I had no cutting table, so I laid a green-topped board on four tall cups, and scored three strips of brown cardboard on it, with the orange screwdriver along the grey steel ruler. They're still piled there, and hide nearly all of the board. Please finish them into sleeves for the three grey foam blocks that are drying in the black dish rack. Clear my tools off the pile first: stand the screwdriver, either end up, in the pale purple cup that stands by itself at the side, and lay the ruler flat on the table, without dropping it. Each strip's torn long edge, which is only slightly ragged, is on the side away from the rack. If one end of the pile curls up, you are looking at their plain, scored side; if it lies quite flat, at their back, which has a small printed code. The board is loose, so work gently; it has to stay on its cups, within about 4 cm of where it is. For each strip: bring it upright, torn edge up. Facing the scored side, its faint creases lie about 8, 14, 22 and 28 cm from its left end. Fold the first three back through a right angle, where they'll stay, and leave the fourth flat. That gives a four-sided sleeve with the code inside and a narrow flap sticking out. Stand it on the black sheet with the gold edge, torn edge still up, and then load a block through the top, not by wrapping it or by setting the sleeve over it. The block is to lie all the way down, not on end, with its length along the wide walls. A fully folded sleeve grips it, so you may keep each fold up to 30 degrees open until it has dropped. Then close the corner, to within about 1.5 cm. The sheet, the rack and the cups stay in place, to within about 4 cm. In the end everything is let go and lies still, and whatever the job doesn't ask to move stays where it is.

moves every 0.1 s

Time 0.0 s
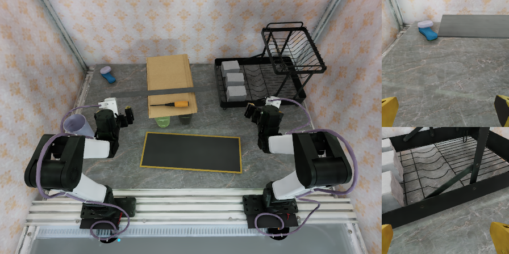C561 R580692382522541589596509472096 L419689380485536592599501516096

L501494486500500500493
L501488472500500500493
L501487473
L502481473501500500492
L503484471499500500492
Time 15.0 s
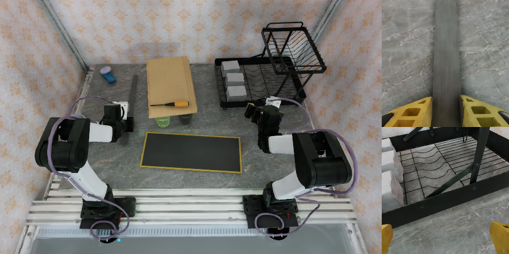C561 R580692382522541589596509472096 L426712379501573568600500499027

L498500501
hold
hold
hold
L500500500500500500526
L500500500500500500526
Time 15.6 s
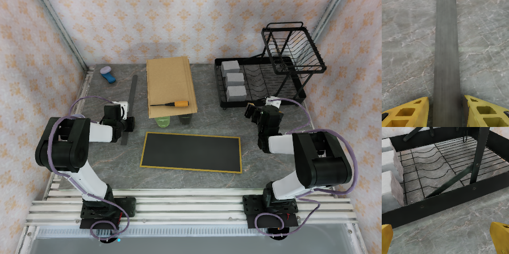C561 R580692382522541589596509472096 L425712379500573569600500500043

L500500500500500500517
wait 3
L502483497
L502466495
L501450494
L501434498
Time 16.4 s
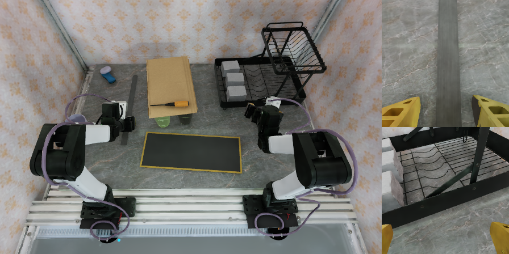C561 R580692382522541589596509472096 L425706377499575567600501500052

L503429501503504499500
L505434496501507499500
L509440491499514500492
L513442488498521500492
L515440487499526500490
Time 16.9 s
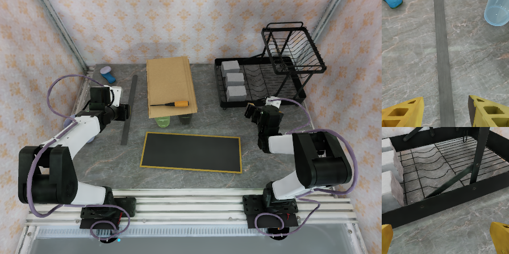C561 R580692382522541589596509472096 L427684377506574567599501490043

L518438487500529500494
L521439486500531500490
L523441484500532500493
L525450484500533500493
L527461484499533500500
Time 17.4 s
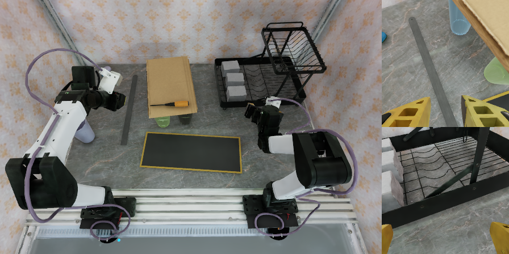C561 R580692382522541589596509472096 L432663376526574562591502459030

L529476484498533499500
L529485486498532499500
L529489487498532499500
L530488489500532498500
L531488490501532498500
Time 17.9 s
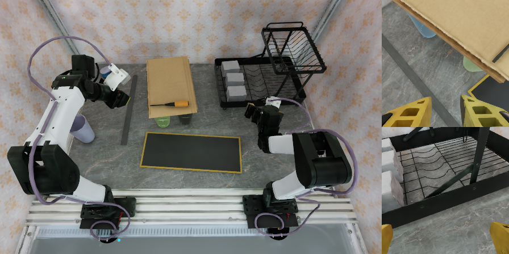C561 R580692382522541589596509472096 L439661374544578545572500430029

L532490490501532498500
L534491489501533497500
L535491489501533497500
L534491488501533497500
L533491487500532496500
